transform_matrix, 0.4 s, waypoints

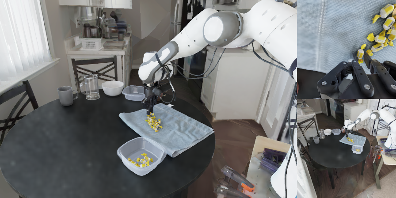R 686 -247 25, 0 1 -100, 3 100 1, 24. Camera 152 589 550, 50 -76 -41, -83 -55 2
matrix: -0.999 0.032 -0.005 0.686 0.032 0.999 0.010 -0.247 0.005 0.010 -1.000 0.025; gripper: 0.024

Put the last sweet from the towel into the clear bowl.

matrix: -1.000 0.031 -0.004 0.690 0.031 1.000 -0.002 -0.248 0.004 -0.002 -1.000 0.023
